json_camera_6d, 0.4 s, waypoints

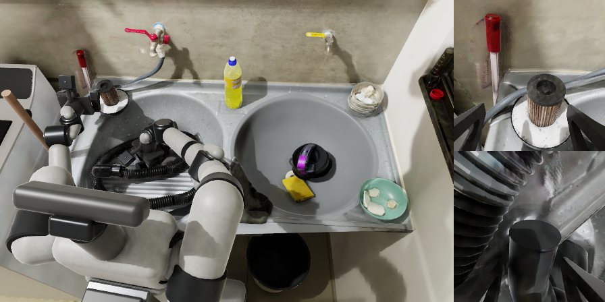R -295 45 1192, -22 65 72, -72 -61 33, 54. L -482 -203 1110, 5 -65 76, 100 4 -4, 80. Base. Camera 963, -2 -55 -84
{"right": {"position": [-0.295, 0.045, 1.192], "rotation": [-0.657, 0.447, -0.607, -0.720, -0.610, 0.331], "gripper": 0.054}, "left": {"position": [-0.482, -0.203, 1.110], "rotation": [0.005, -0.757, -0.654, 0.999, 0.039, -0.037], "gripper": 0.080}, "base": [0.000, 0.000, 0.000]}

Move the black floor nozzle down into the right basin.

{"right": {"position": [-0.299, 0.050, 1.193], "rotation": [-0.655, 0.441, -0.614, -0.720, -0.611, 0.329], "gripper": 0.015}, "left": {"position": [-0.482, -0.203, 1.110], "rotation": [0.006, -0.757, -0.653, 0.999, 0.039, -0.036], "gripper": 0.080}, "base": [0.000, 0.000, 0.000]}
